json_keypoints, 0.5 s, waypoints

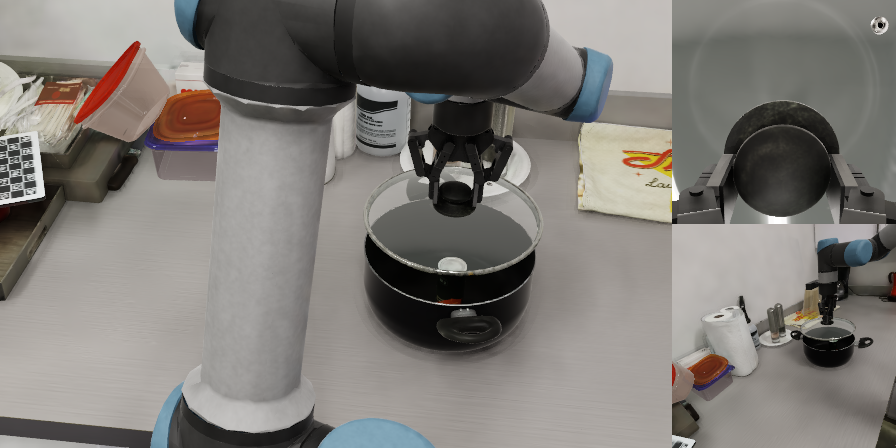R 558 -51 203, -1 0 -100, 0 -100 0, 42. Camera -498 -22 940, 79 10 -60, 12 -99 0
{"arm": {"points": [559.1, -51.2, 322.7, 558.4, -20.5, 202.7, 558.3, -82.3, 202.8]}}

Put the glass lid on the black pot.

{"arm": {"points": [559.7, -51.5, 293.0, 553.7, -40.5, 173.2, 553.6, -62.1, 173.1]}}
